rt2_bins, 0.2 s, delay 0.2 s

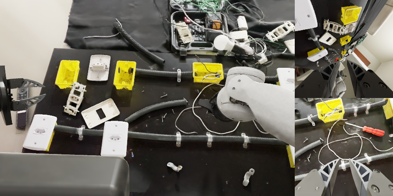R 390 -279 102, 28 -6 -96, -24 -97 -1, 25. L 389 230 211, 47 -74 -49, 80 11 59, 29. Camera 29 -79 819, 50 3 -86, 5 -100 0

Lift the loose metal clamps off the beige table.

0 110 117 129 127 131 122 180 128 128 128 128 128 128 170
